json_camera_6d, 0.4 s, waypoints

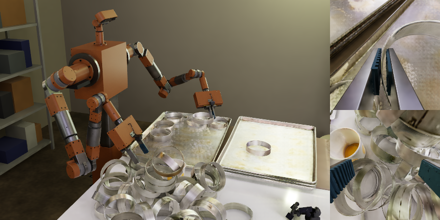R -101 188 1489, 54 83 10, -35 33 -88, 88. L 281 39 2090, 20 90 -39, -96 10 -27, 5. Camera 853, 0 -94 -34
{"right": {"position": [-0.101, 0.188, 1.489], "rotation": [0.766, -0.442, -0.467, -0.345, 0.330, -0.879], "gripper": 0.088}, "left": {"position": [0.281, 0.039, 2.090], "rotation": [0.204, -0.426, -0.881, -0.958, 0.097, -0.269], "gripper": 0.005}}

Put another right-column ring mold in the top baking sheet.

{"right": {"position": [-0.101, 0.188, 1.489], "rotation": [0.767, -0.441, -0.466, -0.343, 0.331, -0.879], "gripper": 0.088}, "left": {"position": [0.415, 0.047, 2.032], "rotation": [0.440, -0.476, -0.761, -0.784, 0.210, -0.584], "gripper": 0.000}}
